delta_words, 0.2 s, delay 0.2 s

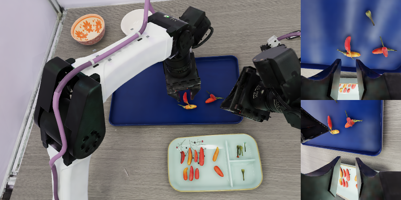R 69 617 292, -41 74 54, 80 57 -16, 27. L -41 654 356, -1 99 15, 100 0 9, 29. Camera 704, -18 87 46, 98 20 0

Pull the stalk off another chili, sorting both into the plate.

R left 14 up 18 away 28 tipaway 5 ccw 2 tipleft 5 open 1 L left 2 up 6 away 3 tipaway 1 cw 1 tipleft 1 open 1
